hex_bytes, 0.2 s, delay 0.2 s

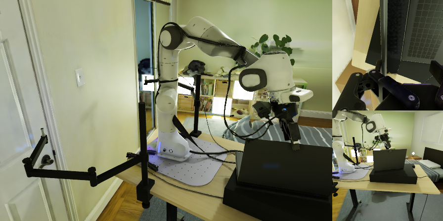R 464 415 677, 27 94 -21, 23 15 96, 82. Camera 708, 0 38 93, 100 0 0

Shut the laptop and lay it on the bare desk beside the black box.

7FC7F6801800800800BF3
